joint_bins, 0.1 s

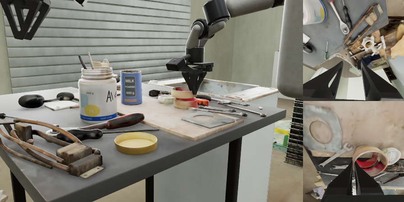R joints -36 40 -64 -105 -31 44 -68, 411 -119 70, 0 -1 -100, 99 16 -1, 4. L joints -91 68 -105 -94 -9 -4 -53, 373 362 237, 7 16 -98, -90 43 0, 48. Camera -194 450 221, 81 -55 -22, -56 -83 0

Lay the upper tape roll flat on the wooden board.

128 122 124 127 126 135 127 0 128 128 128 128 128 128 128 141
